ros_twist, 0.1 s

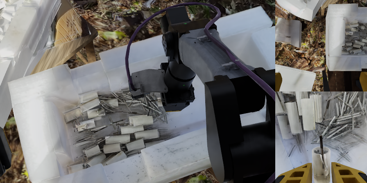R 373 -175 87, -1 15 -99, 98 -21 -5, 20. L 279 193 377, 47 -1 -88, 0 -100 2, 93. Camera 67 8 887, 40 -14 -91, -33 -94 0

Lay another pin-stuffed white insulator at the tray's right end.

right_twist: {linear: {x: -0.011, y: -0.105, z: 0.000}, angular: {x: -0.01, y: -0.03, z: 0.04}}
right_gripper: {position: 0.013}
left_twist: {linear: {x: 0.000, y: 0.000, z: 0.000}, angular: {x: 0.00, y: 0.00, z: 0.00}}
left_gripper: {position: 0.093}
